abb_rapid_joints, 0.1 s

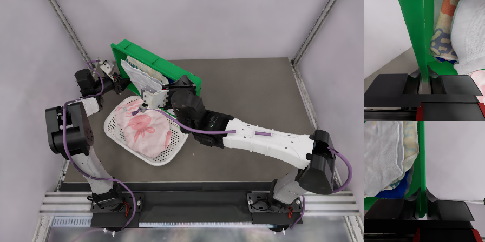R joints 65 93 81 3 48 -70, 329 36 352, 95 29 -13, 19 -20 96, 12. L joints 15 112 65 34 60 14, 506 286 162, 69 -72 -11, -73 -69 -6, 12. Camera -110 18 860, 49 3 -87, 0 -100 -4
T_ROB_R: MoveAbsJ [64.6,92.9,80.7,3.1,47.9,-69.6], vmax, fine, tool0;
T_ROB_R: g_MoveTo 12.4;
T_ROB_L: MoveAbsJ [14.5,111.5,65.3,34.1,59.9,14.1], vmax, fine, tool0;
T_ROB_L: g_MoveTo 12.2;

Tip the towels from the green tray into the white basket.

T_ROB_R: MoveAbsJ [70.0,92.9,73.0,23.0,55.1,-87.6], vmax, fine, tool0;
T_ROB_R: g_MoveTo 0.0;
T_ROB_L: MoveAbsJ [14.3,114.5,62.9,55.3,61.9,2.4], vmax, fine, tool0;
T_ROB_L: g_MoveTo 0.0;
